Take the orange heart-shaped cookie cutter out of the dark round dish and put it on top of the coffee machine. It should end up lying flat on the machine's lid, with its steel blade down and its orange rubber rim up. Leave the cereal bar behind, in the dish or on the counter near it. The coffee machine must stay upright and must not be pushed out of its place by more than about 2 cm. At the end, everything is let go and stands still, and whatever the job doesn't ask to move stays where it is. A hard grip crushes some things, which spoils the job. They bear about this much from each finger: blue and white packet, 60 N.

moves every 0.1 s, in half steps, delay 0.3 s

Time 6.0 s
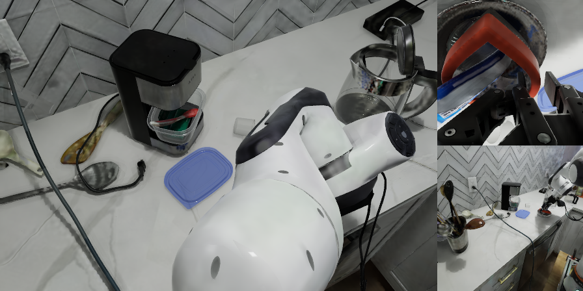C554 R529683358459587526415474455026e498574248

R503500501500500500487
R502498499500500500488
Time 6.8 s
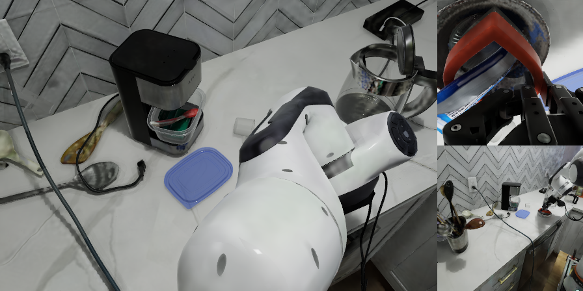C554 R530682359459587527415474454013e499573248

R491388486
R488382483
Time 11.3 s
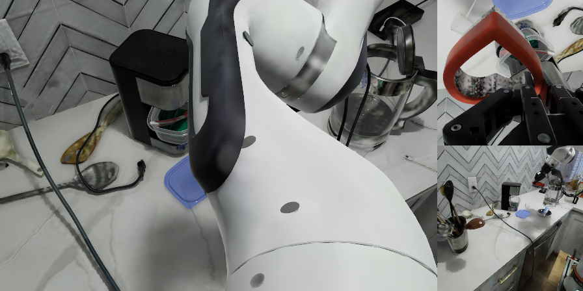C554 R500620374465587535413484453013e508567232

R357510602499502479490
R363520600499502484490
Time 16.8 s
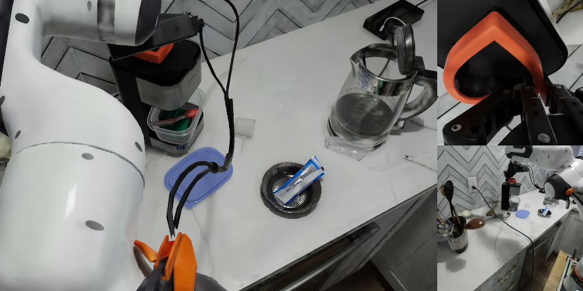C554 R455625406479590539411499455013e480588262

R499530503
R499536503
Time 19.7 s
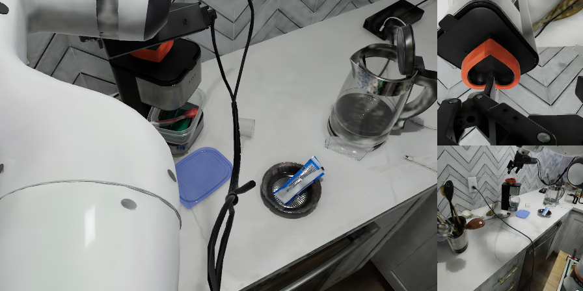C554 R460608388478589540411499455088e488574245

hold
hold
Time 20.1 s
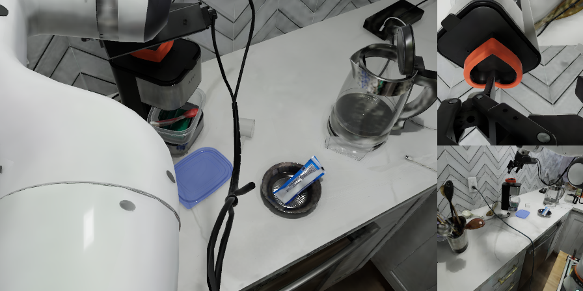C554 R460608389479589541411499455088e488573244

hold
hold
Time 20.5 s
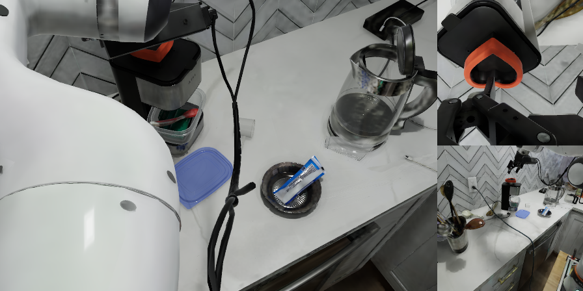C554 R460608389479589541411499455088e489573244

hold
hold
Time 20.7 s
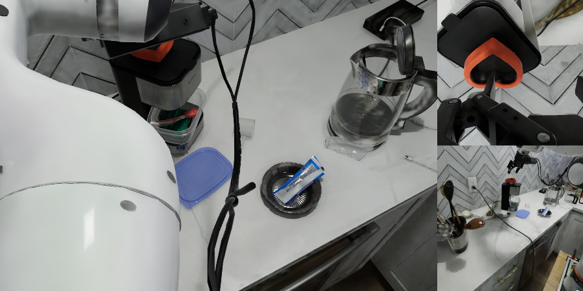C554 R460608389479589541411499455088e489573244

hold
hold
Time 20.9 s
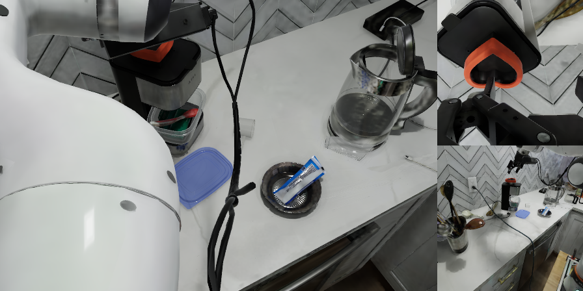C554 R460608389479589541411499455088e489573244

hold
hold
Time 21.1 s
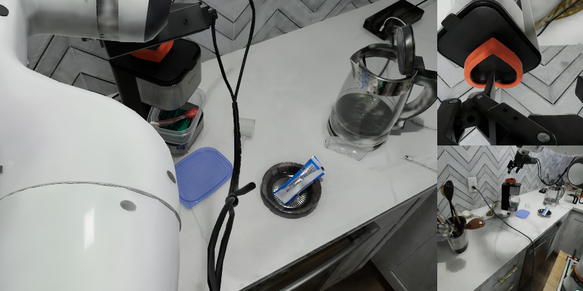C554 R460608389479589541411499455088e489573244

done
